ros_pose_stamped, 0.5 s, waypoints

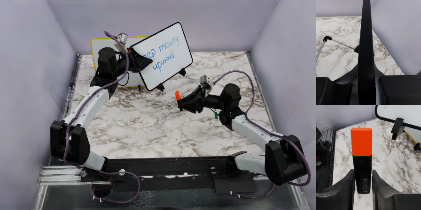R 246 -64 237, 19 98 1, 96 -19 -19, 24. L 407 80 333, 67 -74 -6, -54 -55 63, 13. Camera -175 50 956, 50 -1 -87, -2 -100 0
right_pose: {position: {x: 0.2459, y: -0.0643, z: 0.2369}, orientation: {x: -0.584, y: -0.394, z: -0.502, w: 0.502}}
right_gripper: {position: 0.0241}
left_pose: {position: {x: 0.4067, y: 0.0800, z: 0.3334}, orientation: {x: 0.727, y: -0.052, z: 0.496, w: 0.471}}
left_gripper: {position: 0.0127}

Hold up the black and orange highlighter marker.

right_pose: {position: {x: 0.1936, y: -0.0377, z: 0.2930}, orientation: {x: -0.448, y: -0.482, z: -0.511, w: 0.553}}
right_gripper: {position: 0.0004}
left_pose: {position: {x: 0.4426, y: -0.0116, z: 0.2527}, orientation: {x: 0.692, y: -0.179, z: 0.423, w: 0.557}}
left_gripper: {position: 0.0000}
